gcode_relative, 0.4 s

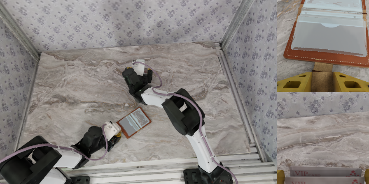R 534 -46 88, 91 -16 -38, -16 -99 2, 84. L 219 85 14, 50 -61 -61, -77 -64 0, 20. Camera -40 -20 913, 47 -1 -88, -6 -100 -2

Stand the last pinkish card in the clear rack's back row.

T1 G91 G1 X-0.3 Y-1.1 Z-1.2 A-0.2 B0.3 C0.0 S93.0
T2 G91 G1 X0.6 Y-0.4 Z0.5 A0.0 B0.0 C0.0 S46.1
